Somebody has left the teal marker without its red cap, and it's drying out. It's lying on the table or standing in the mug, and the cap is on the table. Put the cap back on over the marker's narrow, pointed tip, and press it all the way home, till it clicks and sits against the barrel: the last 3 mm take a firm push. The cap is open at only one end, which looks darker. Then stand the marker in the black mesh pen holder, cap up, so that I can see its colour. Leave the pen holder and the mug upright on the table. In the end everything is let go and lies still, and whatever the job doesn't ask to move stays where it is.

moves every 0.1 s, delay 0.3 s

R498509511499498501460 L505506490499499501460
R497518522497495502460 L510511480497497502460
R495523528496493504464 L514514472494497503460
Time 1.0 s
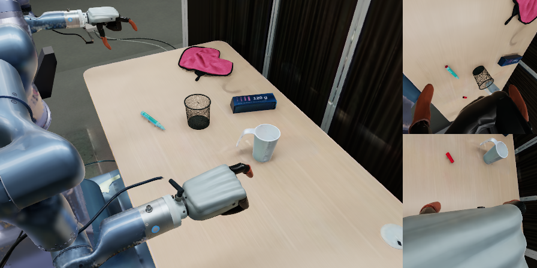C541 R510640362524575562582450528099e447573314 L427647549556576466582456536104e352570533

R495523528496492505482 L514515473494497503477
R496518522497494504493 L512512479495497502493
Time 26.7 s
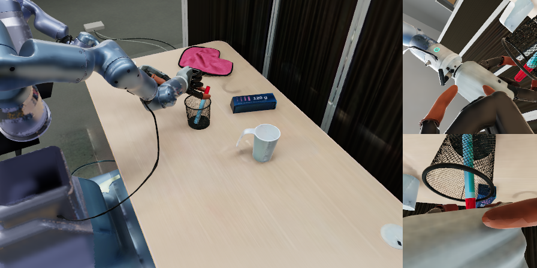C541 R503674500572569505479514597041e454597412 L473663496575462445565559548036e359608519

R499476505
R498454507
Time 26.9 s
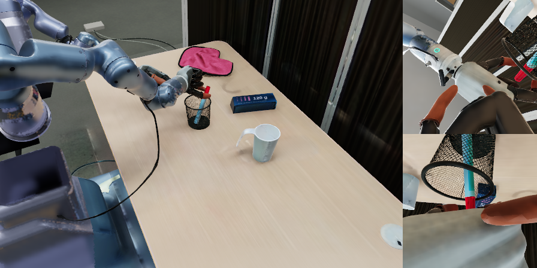C541 R504674501572569506479514597041e454597412 L473663496575462445565559548036e359608519

R500438511503501501500
R498439509
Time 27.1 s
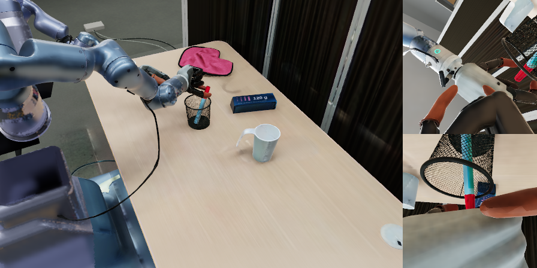C541 R503672500573568505478516596041e456591413 L473663496575462445565559548036e359608519

R497466504
R500488502
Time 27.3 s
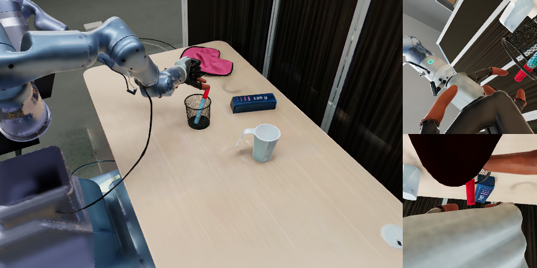C541 R503662502573569506479515597041e459583414 L473663496575462445565559548036e359608519

R499502498
R500502498
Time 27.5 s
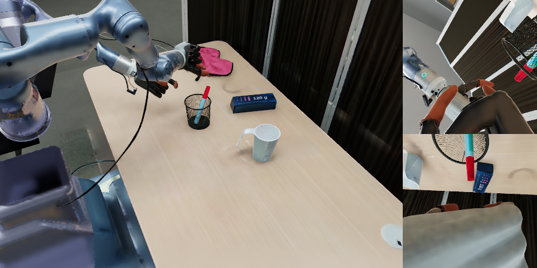C541 R502652504573569506479513597041e461573415 L473663496575462445565559548036e359608519

R500501499
hold
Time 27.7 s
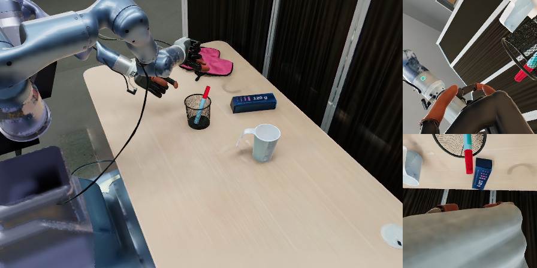C541 R502650504572569507479513597041e461571415 L473663496575462445565559548036e359608519

hold
hold
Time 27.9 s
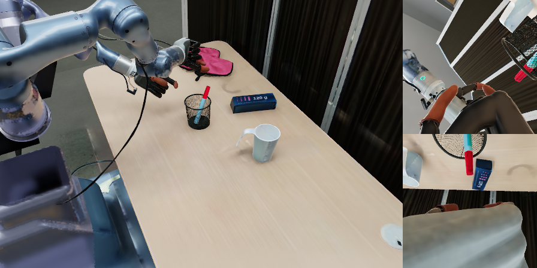C541 R502650504572569506479513597041e461571415 L473663496575462445565559548036e359608519

hold
hold
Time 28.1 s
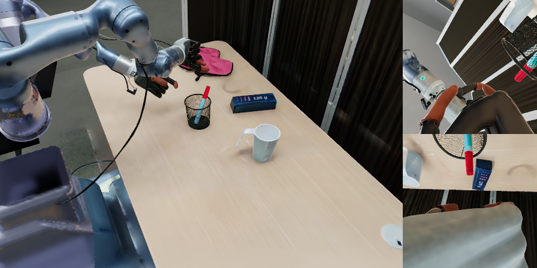C541 R502650504572569506479513597041e461571415 L473663496575462445565559548036e359608519

hold
hold
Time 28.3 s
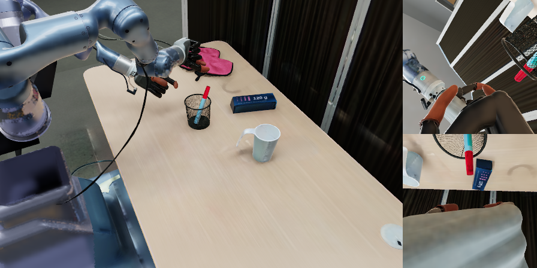C541 R502650504572569506479513597041e462571415 L473663496575462445565559548036e359608519

hold
hold
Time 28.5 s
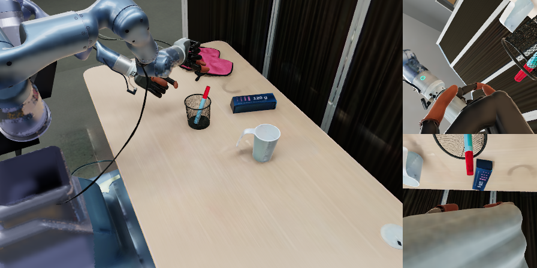C541 R502650504572569506479513597041e462571415 L473663496575462445565559548036e359608519

hold
hold
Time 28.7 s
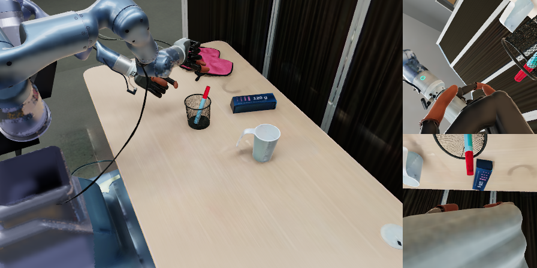C541 R502650504572569506479513597041e462571415 L473663496575462445565559548036e359608519

hold
hold
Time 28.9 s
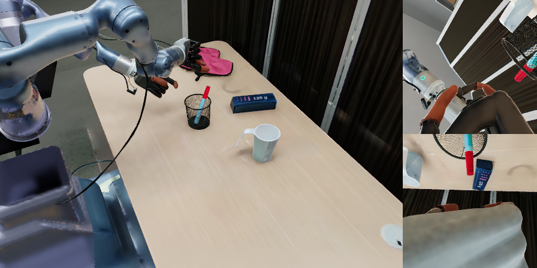C541 R502650504572569506479513597041e462571415 L473663496575462445565559548036e359608519

done
